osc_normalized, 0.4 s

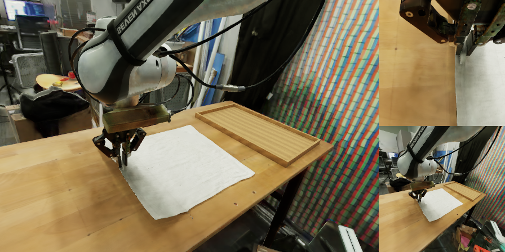R 605 201 61, -1 0 -100, -3 -100 0, 9. Camera 144 380 419, 68 -59 -44, -61 -78 11

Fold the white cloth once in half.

[-0.002, -0.006, 0.001, 0.000, 0.000, 0.000, 1.00]
